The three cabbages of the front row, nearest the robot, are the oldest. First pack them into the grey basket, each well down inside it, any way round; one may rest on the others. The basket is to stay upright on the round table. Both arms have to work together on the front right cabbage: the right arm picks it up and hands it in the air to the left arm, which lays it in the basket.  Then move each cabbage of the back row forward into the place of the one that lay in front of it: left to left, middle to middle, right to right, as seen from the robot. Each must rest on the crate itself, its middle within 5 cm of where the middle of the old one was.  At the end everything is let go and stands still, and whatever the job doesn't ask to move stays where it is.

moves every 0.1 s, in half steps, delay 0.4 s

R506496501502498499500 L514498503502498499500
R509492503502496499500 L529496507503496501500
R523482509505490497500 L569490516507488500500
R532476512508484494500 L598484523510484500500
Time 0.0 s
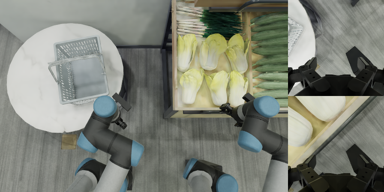C576 R605731278499600498572499431085 L465730278498600496574499433085

R550464517513478491500 L630480530514478500500
R558454518514472488500 L641478532516476501500
R572444524515468487500 L649478534517474500500
R576440526517464486500 L649476534516474501500
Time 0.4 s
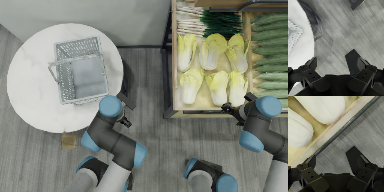C576 R607729279500600500575500434085 L473729280498600499577501436085

R581436527520462486500 L649478534516474501500
R581436527521462485500 L649478534517474503500
R576440526520464486500 L649478534517474500500
R567446524518468488500 L649478534517474500500
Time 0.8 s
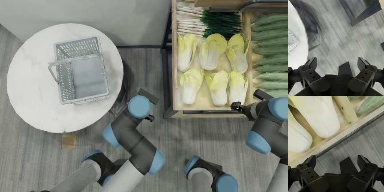C576 R618720283507599510586499448085 L499725286498600509586507449085

R554456519512474489500 L649478534517474500500
R545464516512480492500 L649480534517474503500
R530478509507486495500 L637480530514476503500
R521486505505492497500 L626482528513478501500
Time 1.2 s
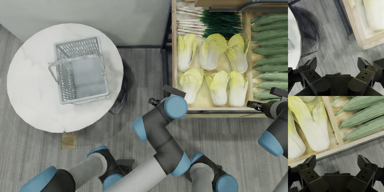C576 R632709288511596524595497470085 L526720292495598519593512465085

R509496503 L587490518510486500500
R504498502 L559496513506490501500
L524500503
L510502500
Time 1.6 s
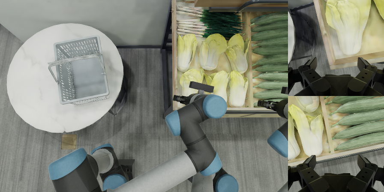C576 R640703291512594532598494481085 L552716298490596528597515482085

L499504498
hold
hold
hold
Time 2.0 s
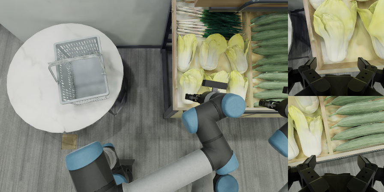C576 R640702291513594533598493482085 L562714301489595531598515488085

hold
L498516504501502502500
L497528507
L495556518501504504500
L491574526499506506500
L490578528499506506500
L490568524
L490560521
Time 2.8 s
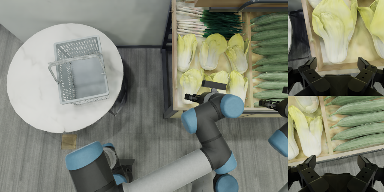C576 R640702291513594533598493482085 L562717301488594531598516487085

L489560522
L489550520
L491544516
L494524509501500502460
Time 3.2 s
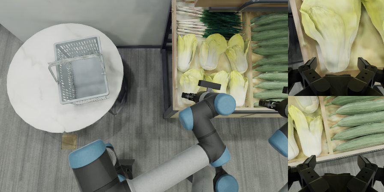C576 R640702291513594533598493482085 L561730306487594531597518484085

L495510503501500502460
L496500501501500502460
L497500499500500500460
L499498498500500500460
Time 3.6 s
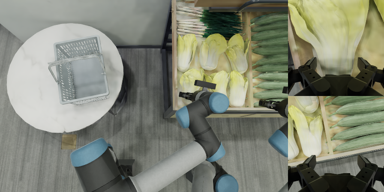C576 R640702291513594533598493482085 L560738309487594531597518484084

L500496500500500500460
hold
hold
hold
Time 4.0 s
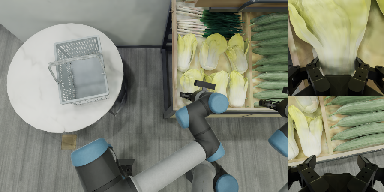C576 R640702291513594533598493482085 L560739309487594532597519484067

hold
L499482496
L500468493
L500426486
L501396480
L494376477501496497490
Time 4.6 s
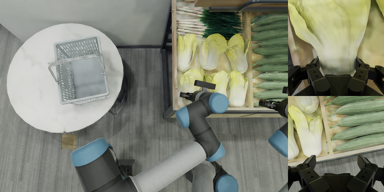C576 R640702291513594533598493482085 L560738309486594532597519484067

L487380477501494497490
L460412491500478493490
L438442501499466491490
L400480520499446484490
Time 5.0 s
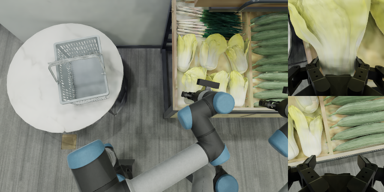C576 R640702291513594533598493482085 L559725306486594531597520485067

L378494527499436481490
L363504533500426478490
L364504532498422479490
L367506533498422479490
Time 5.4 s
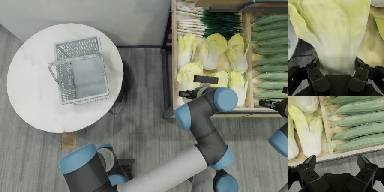C576 R640702291513594533598493482085 L551711305485595529599516500066

L369506531498422479490
L366506531498424479490
L363506530497422478490
L356510530498426479490
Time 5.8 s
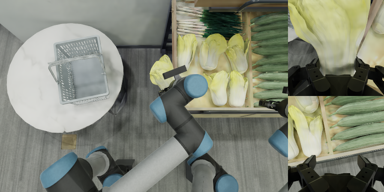C576 R640702291513594533598493482085 L527711311486597521590504544066

L353510530501430480490
L348512526501440484490
L349514523501446484490
L347516517504454488490
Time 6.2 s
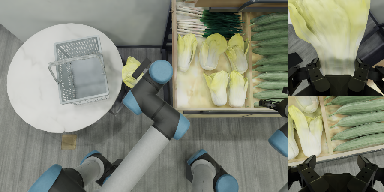C576 R640702291513594533598493482085 L503712317490599514558495581066

L348516514507460488490
L345518511506468491490
L347518510506472491490
L358520508505478494490
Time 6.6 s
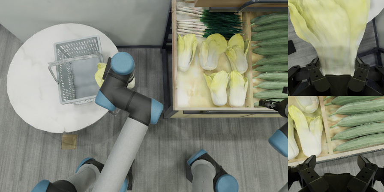C576 R640702291513594533598493482085 L475715322495599512523490597066

L371520506507482495490
L409516504503488498490
L439512503503492498490
L474508501
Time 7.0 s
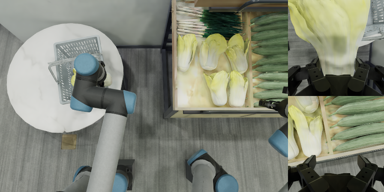C576 R640702291513594533598493482085 L447717324498599515502485599066

L488504501
hold
hold
hold
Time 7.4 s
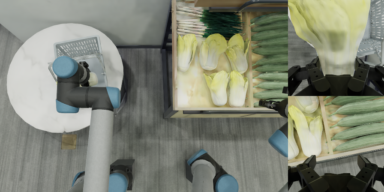C576 R640702291513594533598493482085 L431719325499598518494482598066

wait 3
L498516504
L497530507500498500490
L494566519502494499490
L492594527503492501490
L488626540506494501490
L488636542506498501490
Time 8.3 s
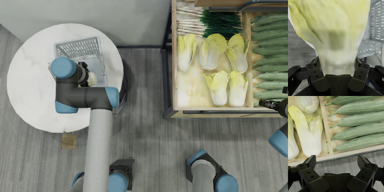C576 R640702291513594533598493482085 L431721325499598518494482598066

L487644545508504502490
L487644545510508500490
L487628548510512500490
L486614546507512500490
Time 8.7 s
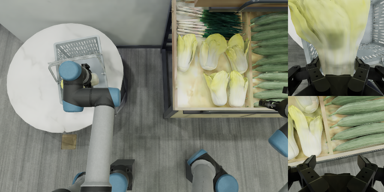C576 R640702291513594533598493482085 L429739331498598521491479597066

L486590543506512501490
L488578540504510499490
L488564542504512499490
L488560547504512499490
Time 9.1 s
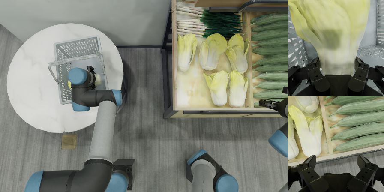C576 R640702291513594533598493482085 L427763340499596527496473596066

L486558551504512502490
L486558551503512501490
L488546542503510501490
L489534534504508499490
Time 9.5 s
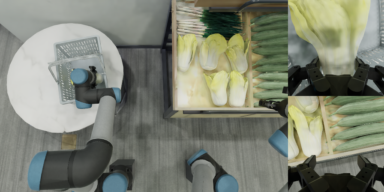C576 R640702291513594533598493482085 L425778347501596529503471596066

L494514519503504501514
L497504509502502499512
L499496503500500500512
L499496503500500500507
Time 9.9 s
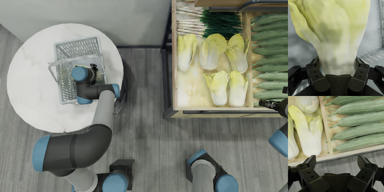C576 R640702291513594533598493482085 L422788355503595531510469595066

L499496503
L501496504
L501496502
L501498502
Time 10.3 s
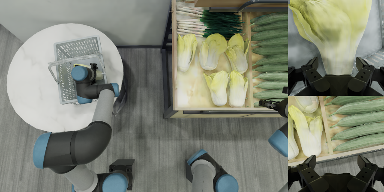C576 R640702291513594533598493482085 L422789357504595531511469594079

hold
hold
hold
L503486493500498500500
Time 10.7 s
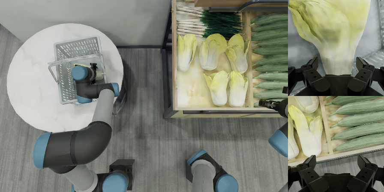C576 R640702291513594533598493482085 L422789357504595531511468594079

L504474485500496500500
L510438462498490501500
L515412444497488499500
L519380429494484499500
L521372425493486500500
L521364425491486501500
L522364427488488501500
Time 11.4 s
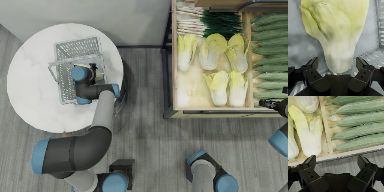C576 R640702291513594533598493482085 L423782353502595531507469595079

L530360434487496499500
L537358441486504500500
L558364453488520501500
L572370460489530502500
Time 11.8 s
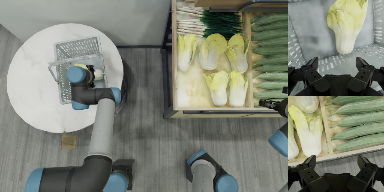C576 R640702291513594533598493482085 L426759340500597526499474597079

L606400467495540503506
L626424468499542503506
L647458470504542502506
L649472471505538504500
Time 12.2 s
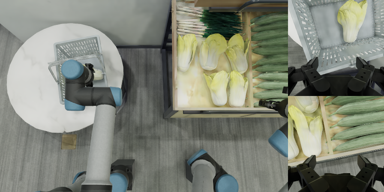C576 R640702291513594533598493482085 L434734329500598517504483598079

L654486470508538504500
L654488470508538504500
L654488470507540503500
L652488471507538503500
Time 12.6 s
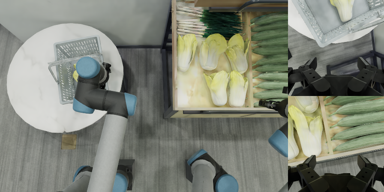C576 R640702291513594533598493482085 L458721324503599516529483594085

L651490469508540504500
L651490469508540504500
L652488471508540504500
L654488470508540504500
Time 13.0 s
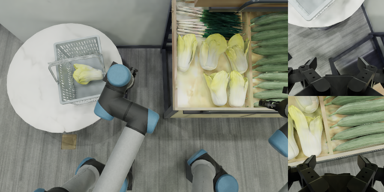C576 R640702291513594533598493482085 L486718319505598520551480584085

L655488472508540504500
L655488472508540504500
L654488474508540502500
L654488474509540503500
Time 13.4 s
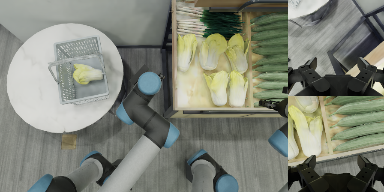C576 R640702291513594533598493482085 L514716313508597523571478567085

L654488474508540504500
L655488472508538504500
L655490472507538503500
L655490472507538503500
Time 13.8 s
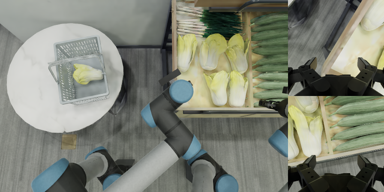C576 R640702291513594533598493482085 L542714308512596525586477546085

L643490475507534503500
L631490476507532503500
L591494484505522504500
L564496490502516503500
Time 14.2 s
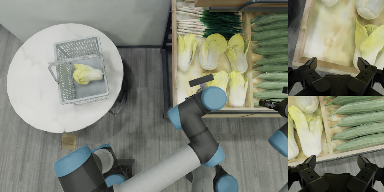C576 R640702291513594533598493482085 L570711303516595526595477522085

L527502496501506502500
L513502498
hold
hold
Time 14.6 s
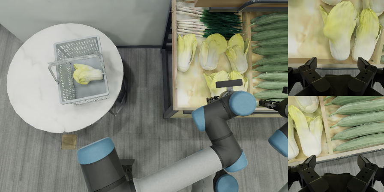C576 R640702291513594533598493482085 L591710299519594526598479504085

hold
hold
L502516503
L506530508
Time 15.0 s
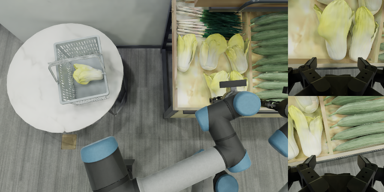C576 R640702291513594533598493482085 L594709299520594526598479503085

L511564517
L514586524
L514590527
L510578525
L507568522
L508566519
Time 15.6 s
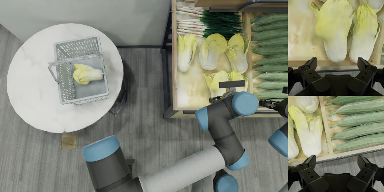C576 R640702291513594533598493482085 L596716300520594527598479502085

L507556517
L505548514
L501528509498498501460
L498514504498498501460
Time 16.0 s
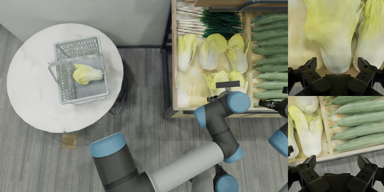C576 R640702291513594533598493482085 L598730304520594527598479502085

L496504501500498500460
L494502502500498500460
L493498500500498500460
L494498502500500500460
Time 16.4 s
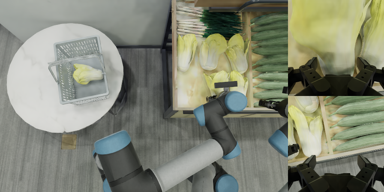C576 R640702291513594533598493482085 L600736306520594527598479502075

L496496501500500500460
hold
hold
hold
